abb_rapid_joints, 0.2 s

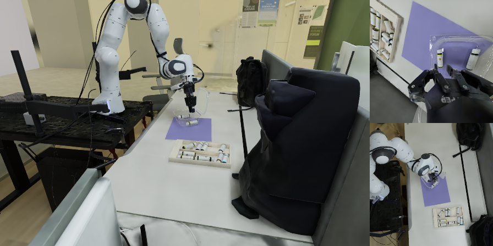R joints 40 23 -30 -141 -28 167 7, 500 55 91, 19 -27 -94, -50 80 -33, 31. Camera 682 -1194 570, -16 90 -41, 98 18 0
MoveAbsJ [40.5,23.0,-30.1,-140.8,-28.1,167.5,7.3], vmax, fine, tool0;
g_MoveTo 30.9;

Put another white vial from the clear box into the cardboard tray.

MoveAbsJ [36.6,21.4,-26.8,-140.3,-26.3,165.6,1.9], vmax, fine, tool0;
g_MoveTo 30.7;
